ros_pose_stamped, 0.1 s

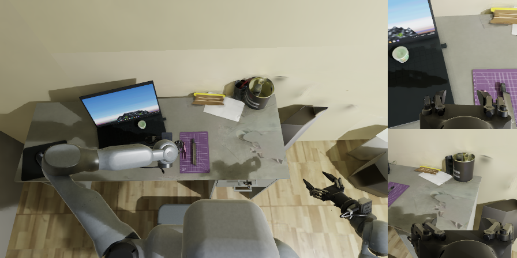R 288 -462 233, 75 29 -60, 35 -94 -2, 89. L 496 133 81, 52 2 -85, 2 -100 -1, 63. Camera 47 17 1242, 41 1 -91, 1 -100 -1
right_pose: {position: {x: 0.2876, y: -0.4618, z: 0.2330}, orientation: {x: -0.879, y: -0.157, z: -0.441, w: 0.088}}
right_gripper: {position: 0.0894}
left_pose: {position: {x: 0.4958, y: 0.1334, z: 0.0807}, orientation: {x: -0.963, y: -0.010, z: -0.269, w: 0.006}}
left_gripper: {position: 0.0627}

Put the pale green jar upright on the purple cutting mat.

left_pose: {position: {x: 0.5079, y: 0.1597, z: 0.0807}, orientation: {x: -0.963, y: -0.008, z: -0.269, w: 0.004}}
left_gripper: {position: 0.0636}
